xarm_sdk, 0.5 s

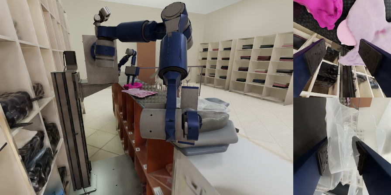R 263 -586 128, 56 79 -27, 16 22 96, 33. L 280 355 68, -22 -13 -97, 52 -85 0, 56. Camera -55 -997 320, 34 90 -28, 94 -35 0
right.set_servo_cartesian([262.6, -585.7, 127.9, 105.5, -0.2, 144.7])
right.set_gripper_position(323)
left.set_servo_cartesian([279.7, 354.9, 67.7, 179.9, 14.8, 31.3])
left.set_gripper_position(556)

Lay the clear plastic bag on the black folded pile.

right.set_servo_cartesian([263.6, -582.5, 122.8, 122.3, -0.4, 144.9])
right.set_gripper_position(326)
left.set_servo_cartesian([279.8, 355.1, 67.7, 179.9, 14.8, 31.3])
left.set_gripper_position(551)
